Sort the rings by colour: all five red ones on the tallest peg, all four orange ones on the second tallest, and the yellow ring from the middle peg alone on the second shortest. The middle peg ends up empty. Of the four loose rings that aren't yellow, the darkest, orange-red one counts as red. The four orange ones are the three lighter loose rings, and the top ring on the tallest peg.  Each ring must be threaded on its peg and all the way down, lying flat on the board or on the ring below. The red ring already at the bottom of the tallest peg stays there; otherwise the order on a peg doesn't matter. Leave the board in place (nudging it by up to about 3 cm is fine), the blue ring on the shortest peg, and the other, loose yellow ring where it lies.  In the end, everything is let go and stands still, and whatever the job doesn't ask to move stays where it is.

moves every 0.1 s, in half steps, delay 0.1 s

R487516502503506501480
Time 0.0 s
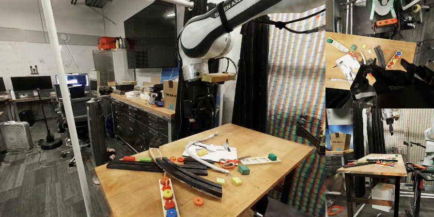C515 R539557387516597483425501434082e608466312

R472532505504514502480
R447558507508524504482
R426580509512532506491
R408602510516542509500
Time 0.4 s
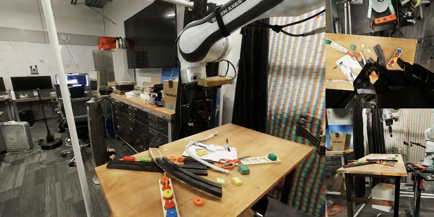C515 R535561388514598485421502439063e606466313

R396616511516548509500
R393620510517550510500
R393620513517550510500
R400616513514550510500
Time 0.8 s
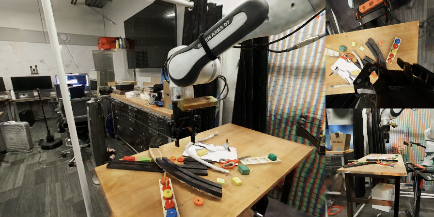C515 R520578389507599491409503458062e598467320

R408612515514548510500
R423606514513542508500
R434600516513534505500
R453584513509522503500
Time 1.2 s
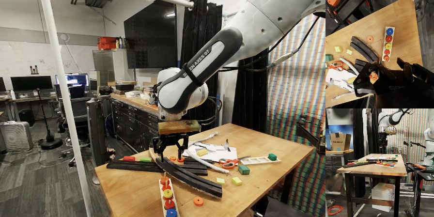C515 R507595390501600497402501481062e588470328

R466568511507512503500
R477538513504506502500
R485516513
R487500513
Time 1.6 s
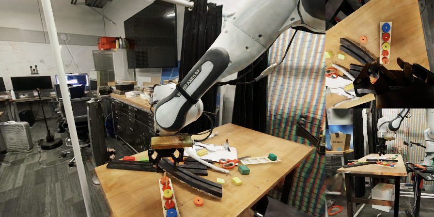C515 R503606390500600498401500487062e582473333

R489494512
R492494510
R494496509
R496498508
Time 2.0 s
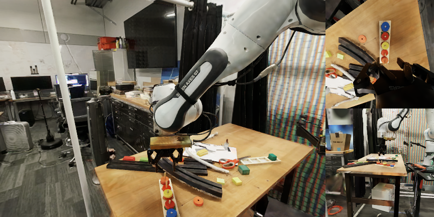C515 R502605391500600499401500488062e581473333

R496500505
hold
hold
hold
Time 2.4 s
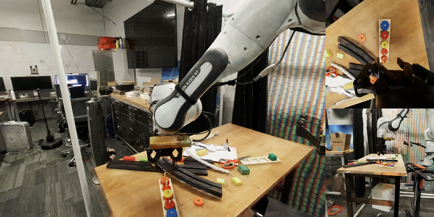C515 R502605392500600500401500488062e581473333

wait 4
R504522499
R507544500500498500500
R511570498500496500500
R515586497500494500500
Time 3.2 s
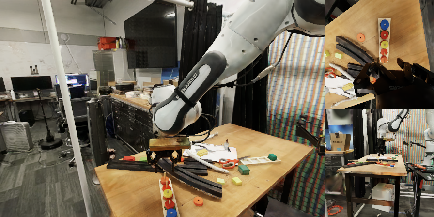C515 R501608392500600500401500488062e580474335

R515588497
R513582498
R512568499
R510556500
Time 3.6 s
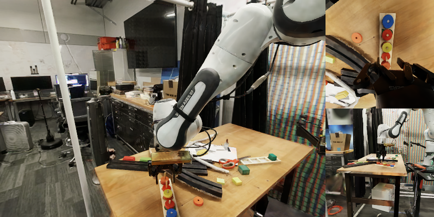C515 R502621391499600500401499486062e575478340

R509534503
R508516504
R509502506
R507496507
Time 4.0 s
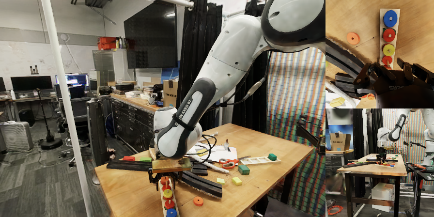C515 R502627391499600499401499485062e572481342

R507496507
R508496504
R508496504
R506496501
R503496498
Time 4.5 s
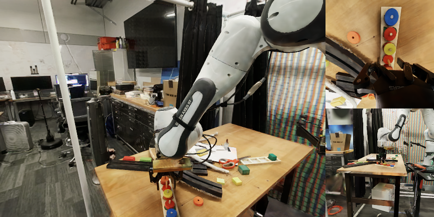C515 R503627392499600500401499486062e572481342

R502496496
R502496496
R502496496
R503496498
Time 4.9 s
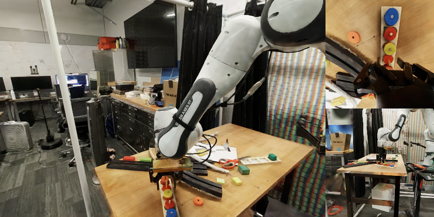C515 R503627392500600500401500485062e572481342

R503498498
R505498497
R505500497
hold
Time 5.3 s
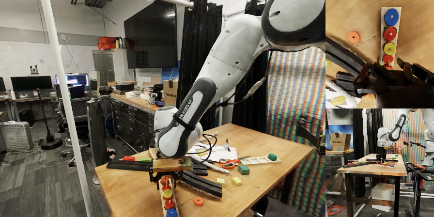C515 R503626392500600500401500485062e572481342

hold
hold
hold
hold
R498500501500500500460
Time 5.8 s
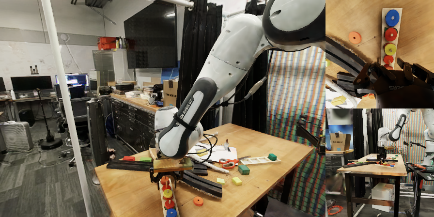C515 R504626392500600500401500485062e572481342

R497500499500500500460
R498500501500500500460
R498500501500500500460
R498500501500500500460
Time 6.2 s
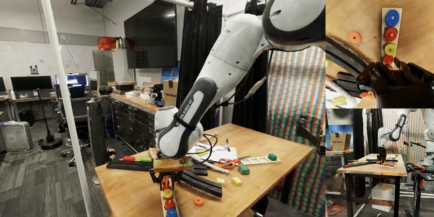C515 R504626392500600500401500485039e572481342

R498500501500500500465
R501500497499500498465
R502500496498500497465
R505486494
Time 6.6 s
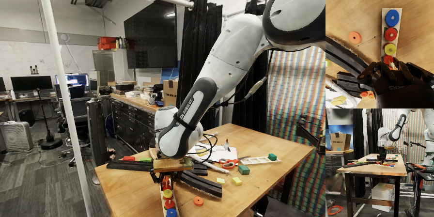C515 R503626392500600500401500485036e572480342

R509472492497500495490
R510456493
R508446494
R505440494
R504438492
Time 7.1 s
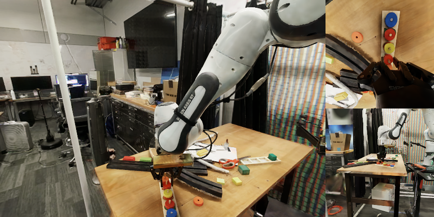C515 R504621392500600501401500485036e574479340

R504440488496500498490
R503440483
R507462457
R510482433497502499490
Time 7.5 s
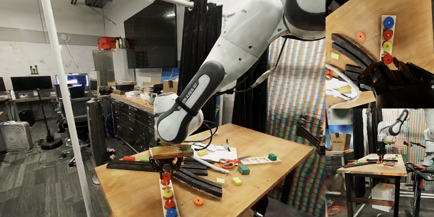C515 R503613392500600502401500484036e578475336

R513510428
R512530433
R508538458
R504540478
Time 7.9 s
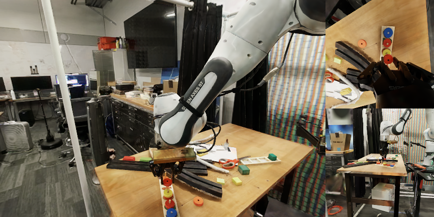C515 R505613384501600501402501483036e580474333

R499530491
R494522499
R493516500
R491512501
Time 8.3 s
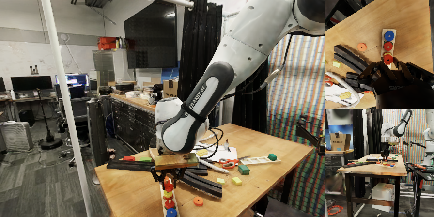C515 R506616382500600500401501483036e579474333

R493510500
R493510500
R493510500
R494508502
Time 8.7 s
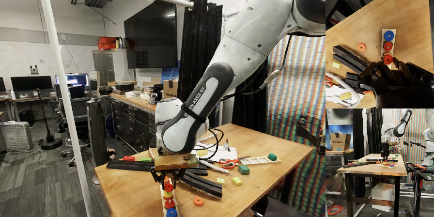C515 R506617381500600500401500484036e579474333

R494506502
R496502505
R496498505
R499498506
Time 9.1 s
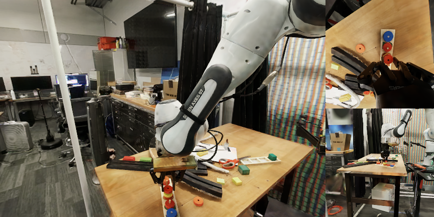C515 R505618381500600500401500485036e578475334

R501498504
hold
hold
hold
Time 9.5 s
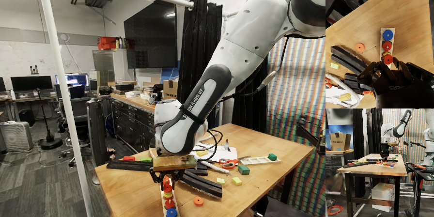C515 R504618382500600500401500485036e578475334

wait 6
R503504501
R504508502
R504508502
R504508502
R501506502
hold
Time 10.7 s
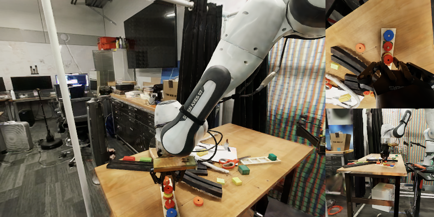C515 R505619382501600500401501485036e578475334

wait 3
R499502503
R499502503
R499504503
R499504503
R499504503
R499506503
R499506503
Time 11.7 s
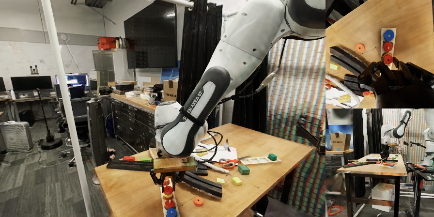C515 R505620382501600500401501485036e577475335

R498508501
R498508501
R498506501
hold
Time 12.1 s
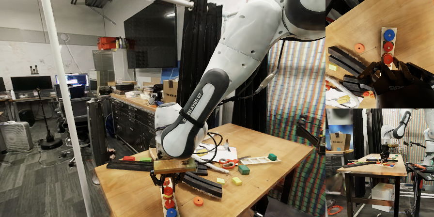C515 R505621382500600500401500485036e577476335

hold
hold
R500498500500500500527
R500498500500500500527
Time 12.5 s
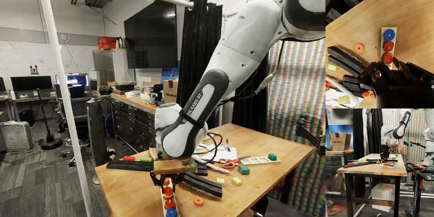C515 R505621382500600500401500485036e576476336

R500496500500500500527
R500496500500500500519
R497484514500500500511
R494470531
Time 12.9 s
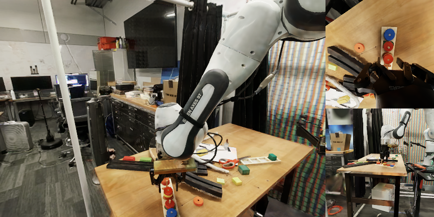C515 R505621382500600500401500485061e576476336

R490474560
R492482583
R493502592
R493518592495498496500
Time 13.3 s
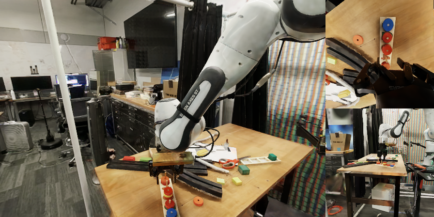C515 R503618392498600503401499486062e576477338

R493536563495498496500
R493544536492498496500
R495534511493496497500
R494518499493496497500
